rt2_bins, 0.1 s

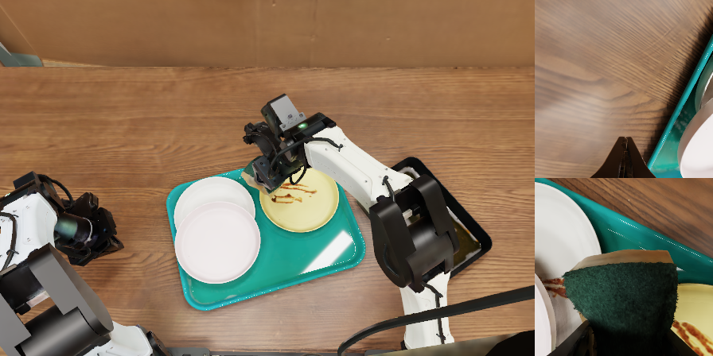R 386 47 91, 11 39 -91, 68 -70 -22, 37. L 225 346 93, 9 -33 -94, 53 -78 32, 0. Camera -22 30 915, 44 1 -90, 1 -100 -1

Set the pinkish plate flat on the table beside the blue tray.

0 128 128 128 128 128 128 170 127 121 131 129 125 126 184
